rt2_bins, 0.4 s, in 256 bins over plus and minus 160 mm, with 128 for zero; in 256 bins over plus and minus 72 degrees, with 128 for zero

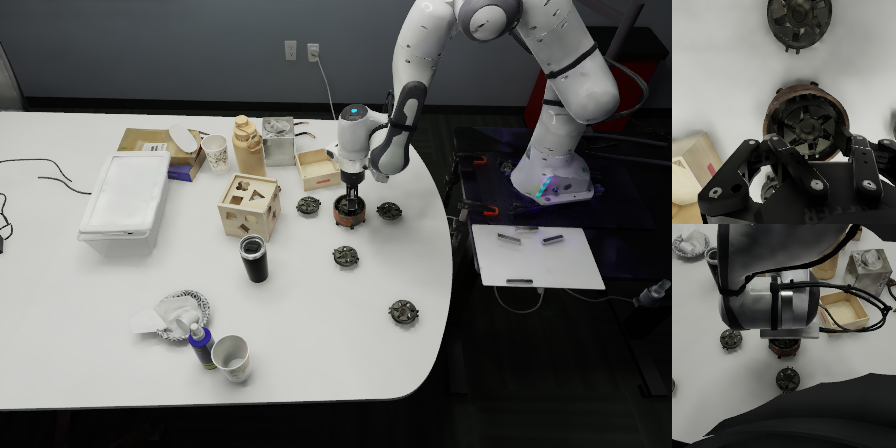R 526 8 69, 0 1 -100, -3 100 1, 58. Camera 533 977 1140, 3 -64 -77, -100 -4 0

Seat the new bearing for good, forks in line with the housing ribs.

0 128 127 128 128 128 128 204
